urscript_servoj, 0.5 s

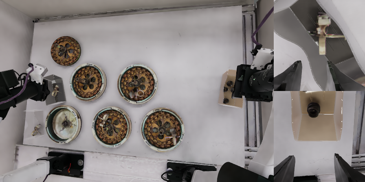R joints -25 117 106 -77 -1 -16, 327 -455 127, 2 0 -100, -15 -99 -1, 45. L joints 6 93 69 -41 -4 29, 349 364 100, 40 9 -91, -33 -91 -24, 28. Camera 292 -197 698, 9 19 -98, 2 -98 -19
servoj([-0.4325, 2.0377, 1.8496, -1.3459, -0.0224, -0.2730]) # right
rq_move(127) # right
servoj([0.1006, 1.6261, 1.2073, -0.7233, -0.0617, 0.5043]) # left
rq_move(176) # left

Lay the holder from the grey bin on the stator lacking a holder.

rq_move(124) # right
servoj([0.1149, 1.6172, 1.1940, -0.6472, 0.0232, 0.6641]) # left
rq_move(177) # left
